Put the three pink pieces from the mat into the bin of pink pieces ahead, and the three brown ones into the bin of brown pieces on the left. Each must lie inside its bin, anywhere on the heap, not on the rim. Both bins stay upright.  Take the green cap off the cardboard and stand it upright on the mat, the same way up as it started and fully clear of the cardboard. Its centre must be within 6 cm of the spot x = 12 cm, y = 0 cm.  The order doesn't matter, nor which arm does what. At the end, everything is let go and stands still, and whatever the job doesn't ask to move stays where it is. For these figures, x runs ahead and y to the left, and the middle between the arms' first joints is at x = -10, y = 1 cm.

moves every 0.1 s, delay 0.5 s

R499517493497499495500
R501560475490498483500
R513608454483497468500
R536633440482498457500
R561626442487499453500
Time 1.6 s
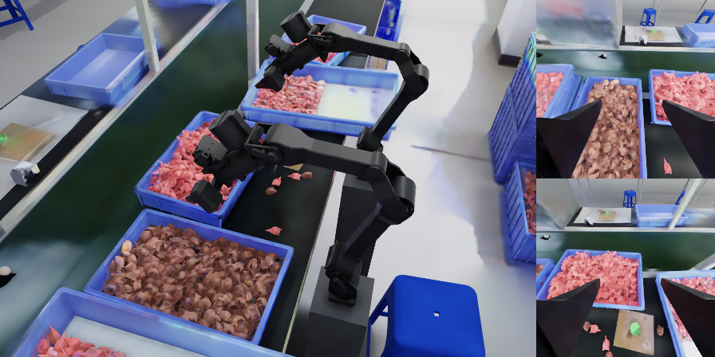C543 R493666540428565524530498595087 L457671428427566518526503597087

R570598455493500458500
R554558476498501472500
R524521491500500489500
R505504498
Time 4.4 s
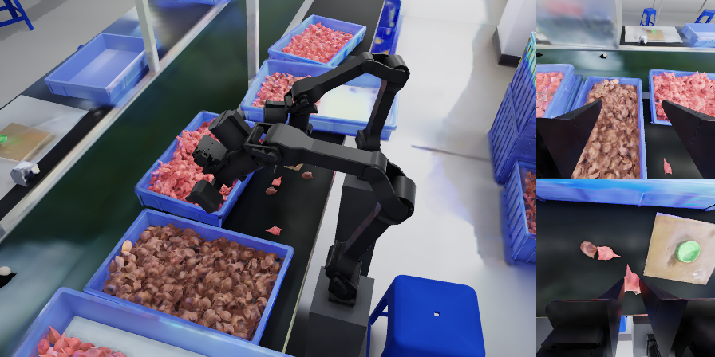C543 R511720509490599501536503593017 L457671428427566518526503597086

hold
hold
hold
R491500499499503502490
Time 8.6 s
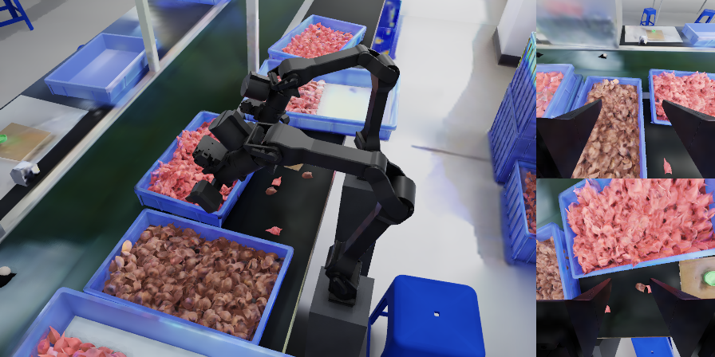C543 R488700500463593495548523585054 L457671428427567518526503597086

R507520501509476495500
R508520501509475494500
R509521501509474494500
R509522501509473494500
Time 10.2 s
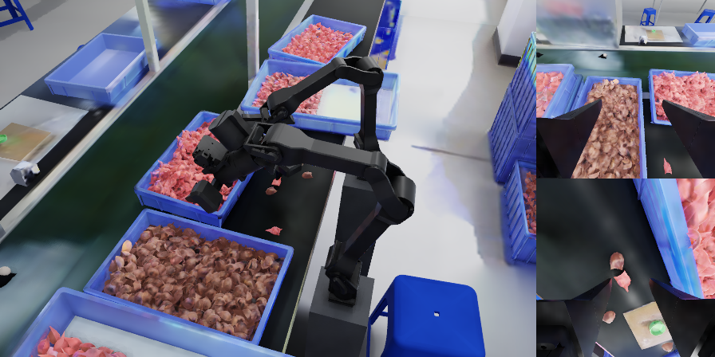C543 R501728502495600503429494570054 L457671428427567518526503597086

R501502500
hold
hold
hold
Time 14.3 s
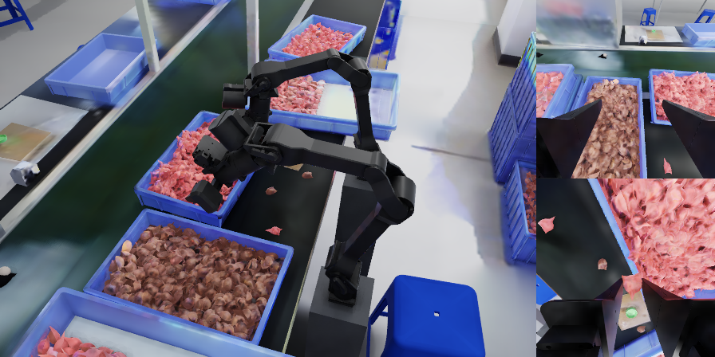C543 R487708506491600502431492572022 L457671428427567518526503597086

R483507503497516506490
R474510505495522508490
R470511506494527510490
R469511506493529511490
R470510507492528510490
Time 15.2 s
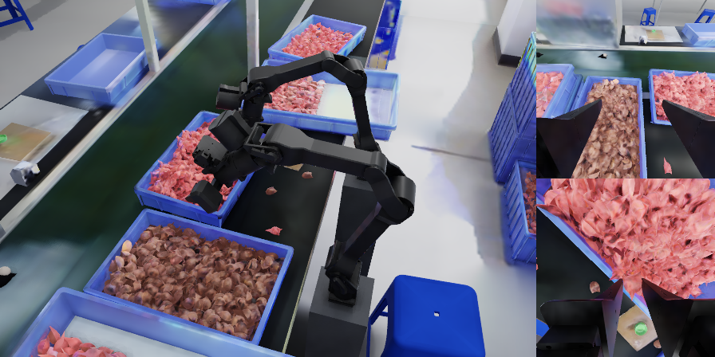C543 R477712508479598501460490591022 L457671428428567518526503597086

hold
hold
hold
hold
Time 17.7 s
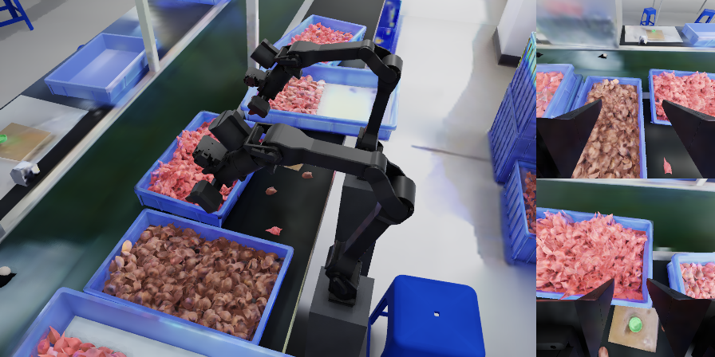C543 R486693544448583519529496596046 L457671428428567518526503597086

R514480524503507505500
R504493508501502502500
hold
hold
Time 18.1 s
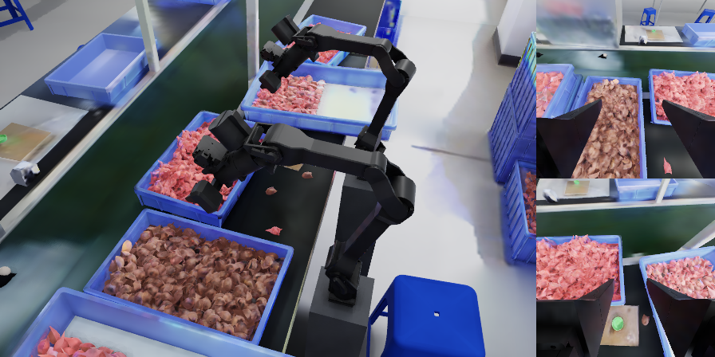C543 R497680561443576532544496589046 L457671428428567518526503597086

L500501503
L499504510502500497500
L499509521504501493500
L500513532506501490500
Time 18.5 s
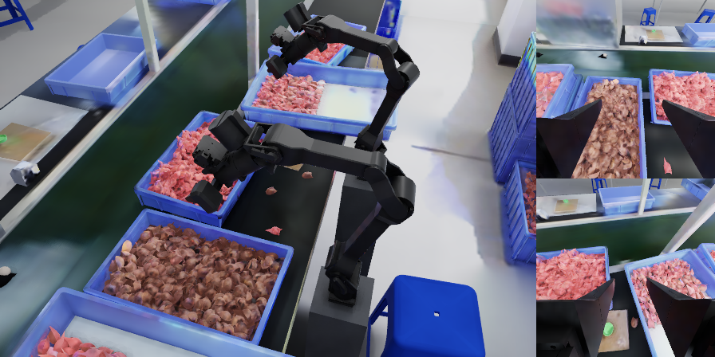C543 R501674569442571539552496586046 L457671428428567518526503597086

L502518542507501487500
L505523550507500484500
L510527557506499482500
L517531563505499480500
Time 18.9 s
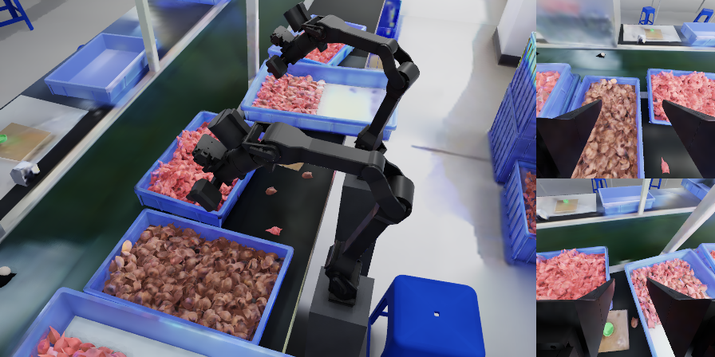C543 R501674569442571539552496586046 L457672432430569520527499596086

L524533567503498479500
L532537569501497479500
L540540569498496480500
L548543565495496481500
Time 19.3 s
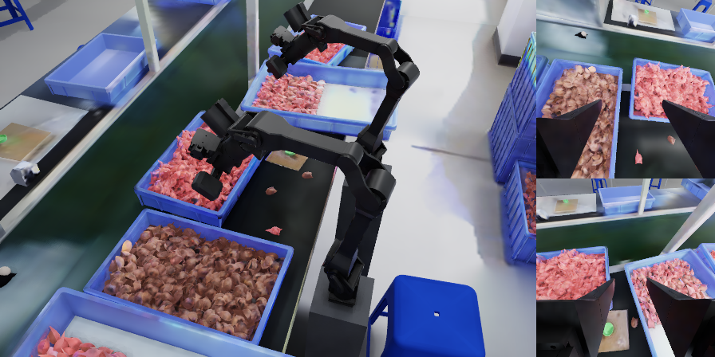C543 R501674569442571539552496586046 L459680449444579526526487596086

L556544560493495483500
L560544553492494485500
L562543545490494488500
L563541537489494490500
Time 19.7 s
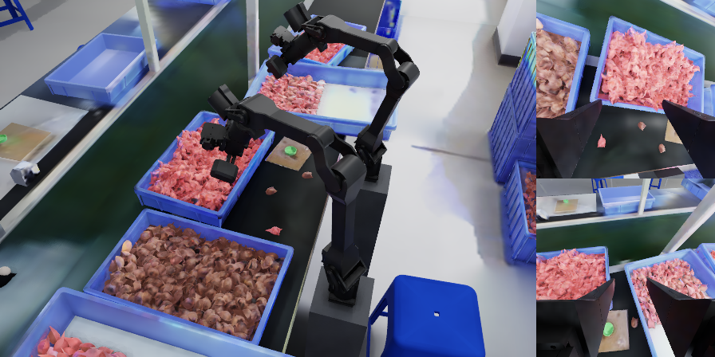C543 R501674569442571539552496586046 L470694475467591526518479596086

L561538529489495493500
L557535521490495495500
L549530514491496497500
L540525509493496499500
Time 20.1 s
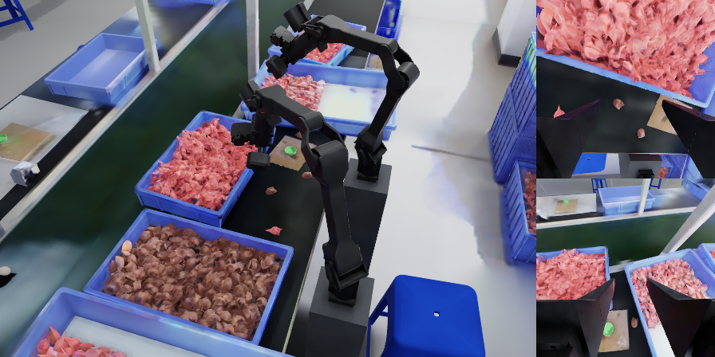C543 R501674569442571539552496586046 L493711498487598514506487599086

L530518506495497500500
L517511503497498500500
L506504501
hold
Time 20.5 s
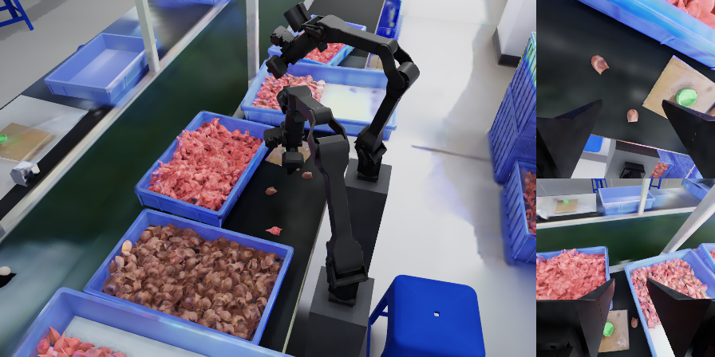C543 R501674569442571539552496586046 L517726509495600498499502600086

hold
hold
hold
hold
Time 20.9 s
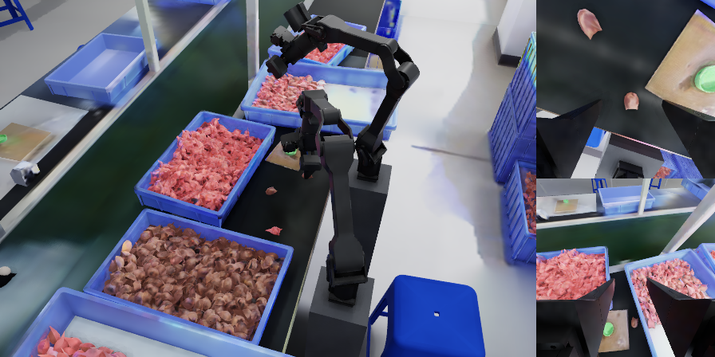C543 R501674569442571539552496586046 L528732511495600492496508600086

hold
L504504501500495500463
L507509501500490500463
L506507501500492500478
L502509499
L500512500500500500505
L500512499
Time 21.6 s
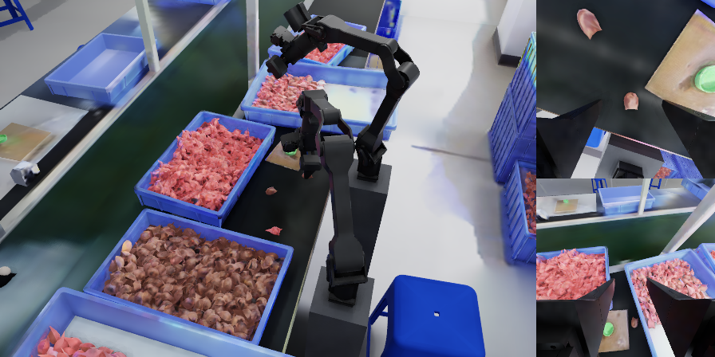C543 R501674569442571539552496586046 L528732511495600491494508599071

L500506500500500500460
L500502500500500500460
L500500500500500500467
L500501500500500500482
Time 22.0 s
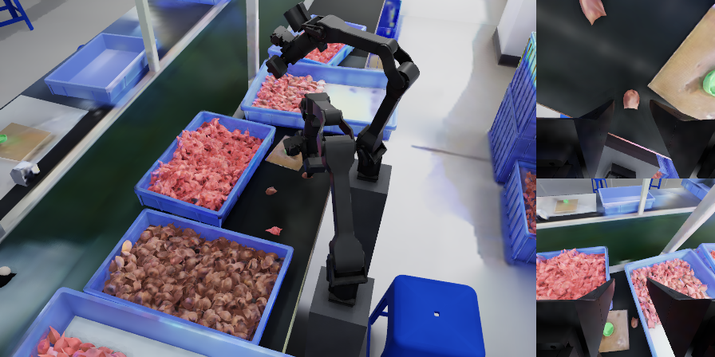C543 R501674569442571539552496586046 L530735511496600491487508599049

L500501500500500500482
L500500500500501500482
L500476499
L500453500
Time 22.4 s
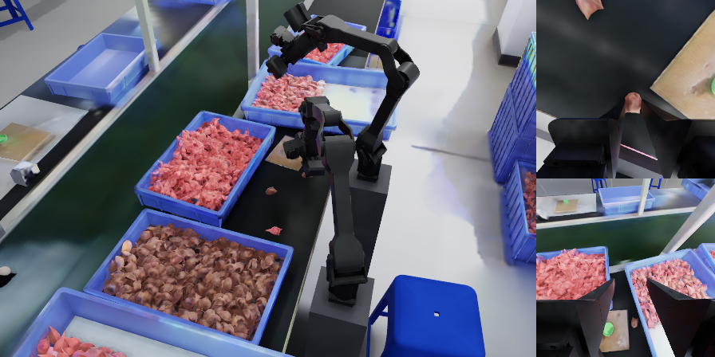C543 R501674569442571539552496586046 L530738511496600491487508599019

L500439500
L500439500
L500464500
L501488500
L500502501
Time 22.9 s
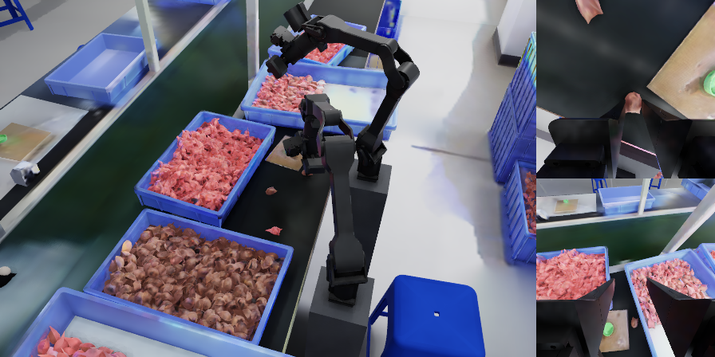C543 R501674569442571539552496586046 L530729511496600491487508599019

hold
hold
hold
hold
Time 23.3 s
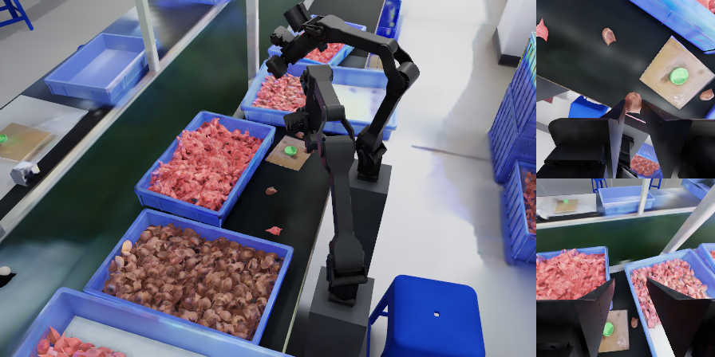C543 R501674569442571539552496586046 L530713512495600492487508599019

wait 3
L496500499500499500490
L483500496500496500490
L464499491500490501490
L446498486501485502490
L434498478502482502490
L425499468502479502490
L419499458501476502490
L417499447501474503490
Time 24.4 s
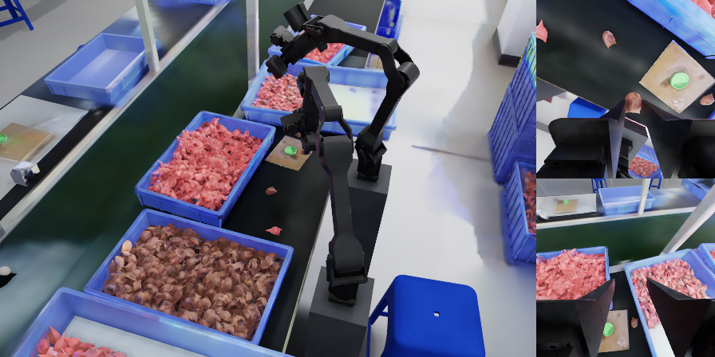C543 R501674569442571539552496586046 L525714511496600491484508598019

L420498437501473503490
L425499428500472503490
L433499422500472503490
L443500419500473503490
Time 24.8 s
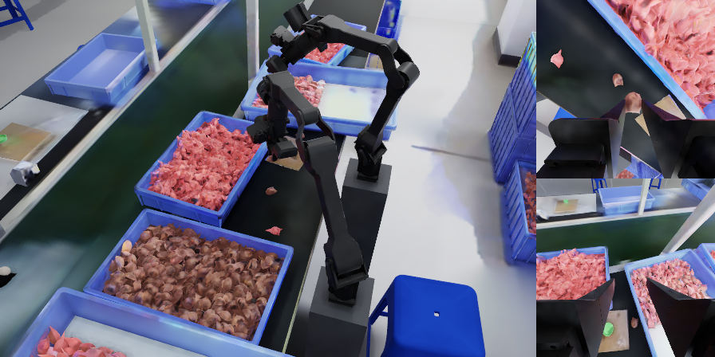C543 R501674569442571539552496586046 L494713499495600492454505589019

L455500421500475503490
L465500424499477503490
L475500432499480502490
L483500443500484502490
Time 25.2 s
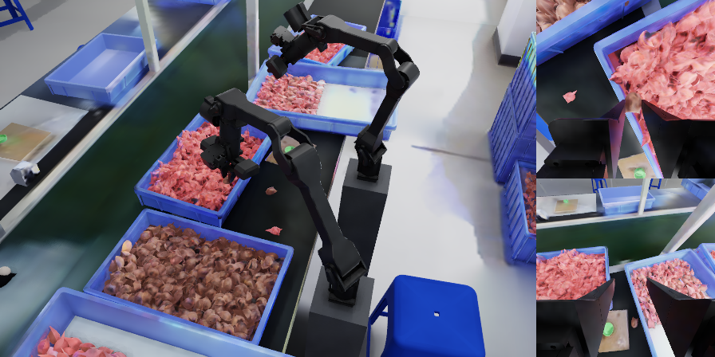C543 R501674569442571539552496586046 L464713472494599490424502565019

L489500457500488501490
L494500475500493501490
L498500491
hold
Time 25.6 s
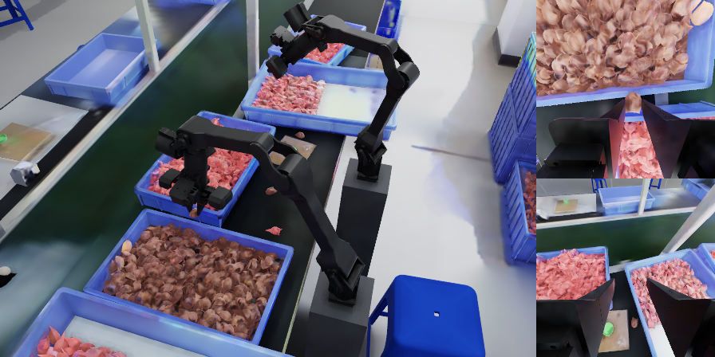C543 R501674569442571539552496586046 L448713442494599487407499537019

hold
hold
hold
hold
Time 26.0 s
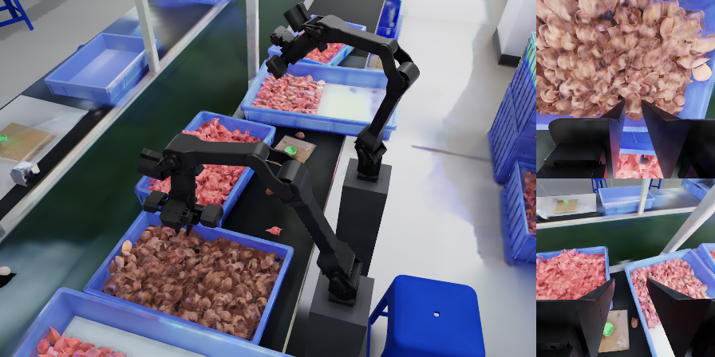C543 R501674569442571539552496585046 L445713431494599487404498527019

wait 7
L500506500
L500512499
L500515500
L500515500
L500515500
L500515500
L500515500
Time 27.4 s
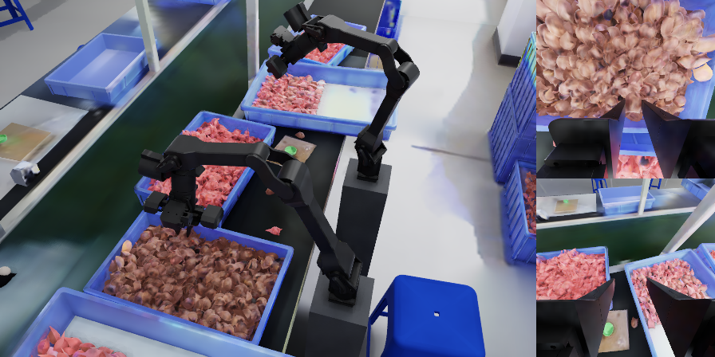C543 R501674569442571539552496585046 L445715431494599487404498527019

L500511500
L500505500499500499524
L499500500499500500524
L500499500500499500523
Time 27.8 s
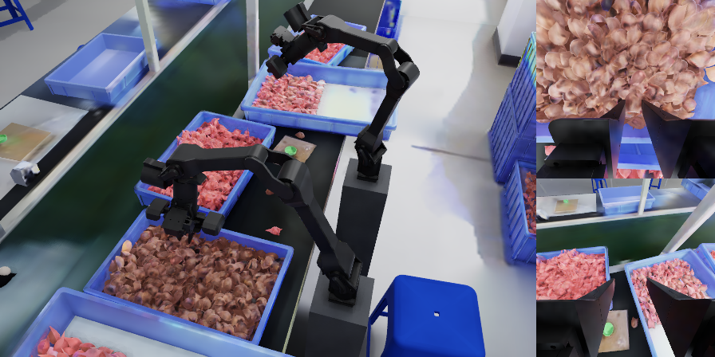C543 R501674569442571539552496585046 L445721431494599487404498527019

L500499501
L511483513498507500505
L521467526497515500505
L526458533496519501509
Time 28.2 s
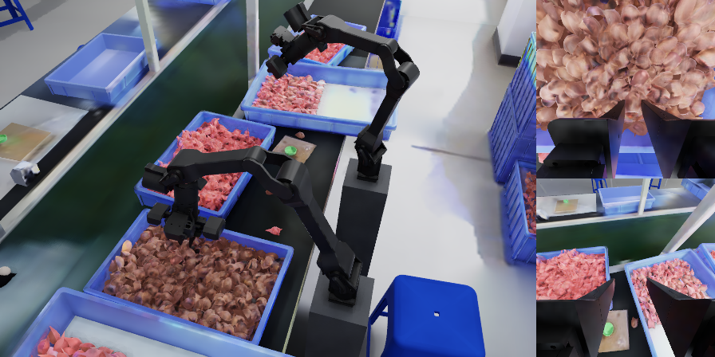C543 R501674569442571539552496585046 L445724431494599486404498527030

L526458532496519501506
L526457531496518501500
L526457532496518501500
L515474518498511501500
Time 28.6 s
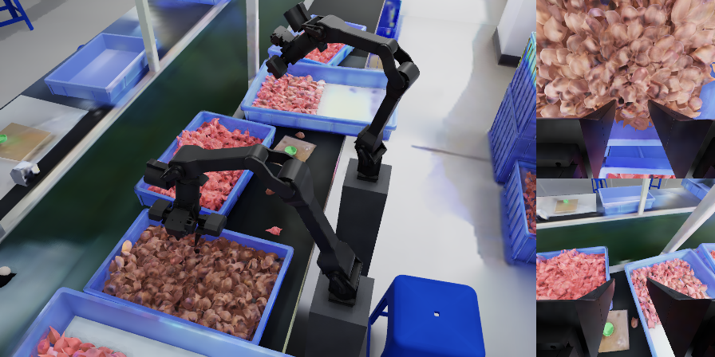C543 R501674569442571539552496585046 L448720434493599485405498532047

L505491505499504500500
L499501498
hold
hold
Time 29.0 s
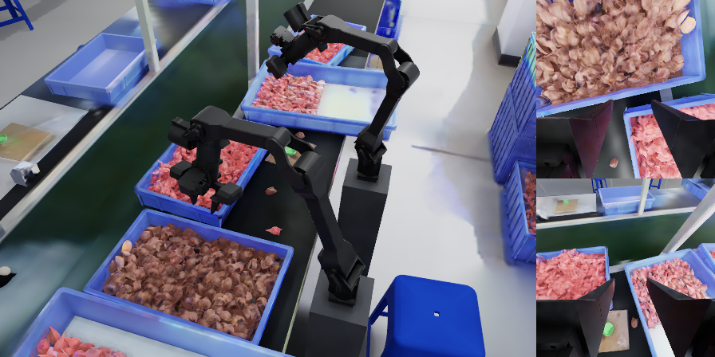C543 R501674569442571539552496585046 L458703447488598483417500555055

hold
hold
L502502505500501500500
L507507518499505500500
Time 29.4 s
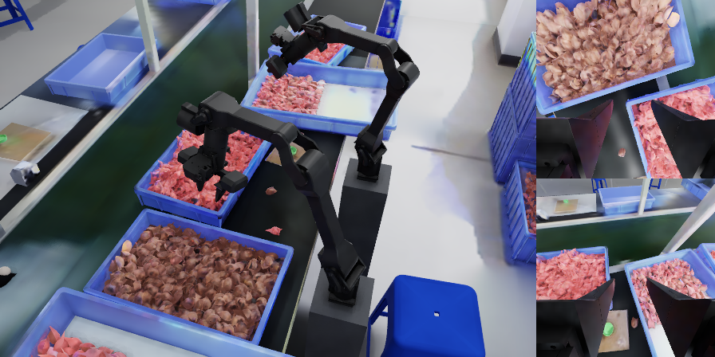C543 R501674569442571539552496585046 L461698450487597482421500561055

L515515536498510501500
L525523551497515501500
L535528560497518502500
L545532562496520502500
L553533561496521503500
L558532555496521503500
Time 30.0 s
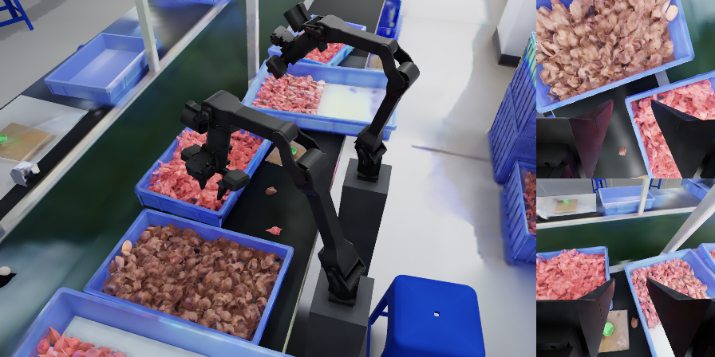C543 R501674569442571539552496585046 L464701456485597482425501566055

L559530547497520503500
L554526536498517503500
L542520525498513503500
L526512514499508502500
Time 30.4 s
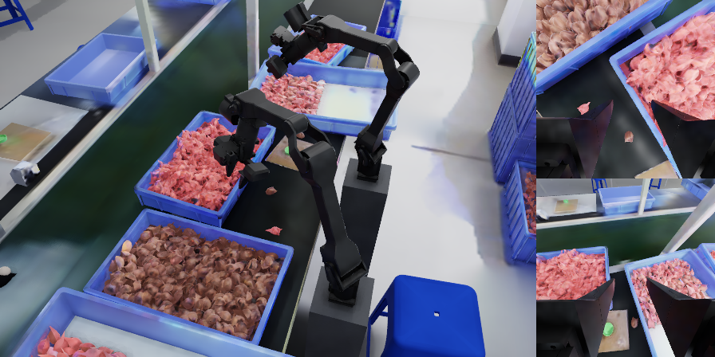C543 R501674569442571539552496585046 L478712477478596482443502582055

L510505505
hold
hold
hold
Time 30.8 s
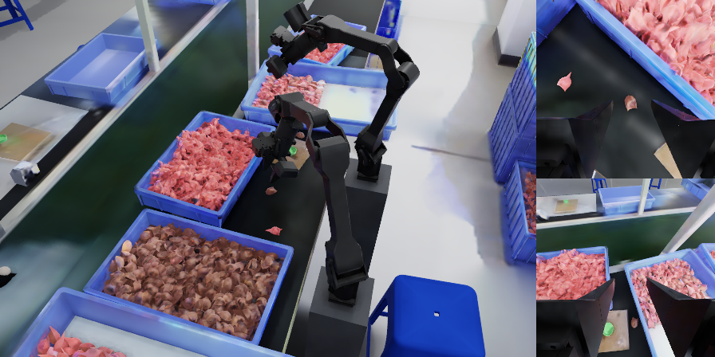C543 R501674569442571539552496585046 L501723493470594485466504594055

hold
L497505500
L495510499
L493514498
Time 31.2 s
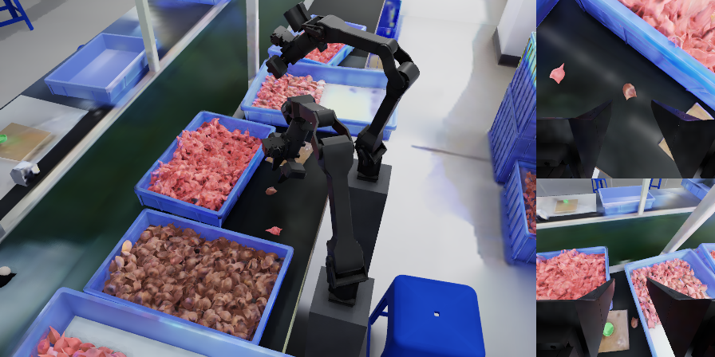C543 R501674569442571539552496585046 L505725495468594486471504596055

L494515498
L495510499
L495511498
L495512498
L494514498
L494514499
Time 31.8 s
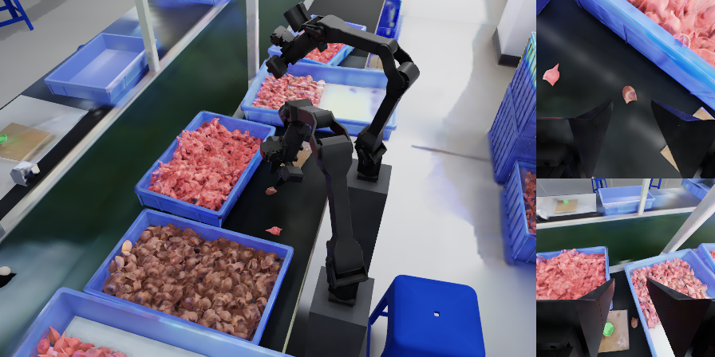C543 R501674569442571539552496585046 L503730495468594486470504595055

L495511499
L497506499500499499460
L500502499500500499460
L500500500500500500461
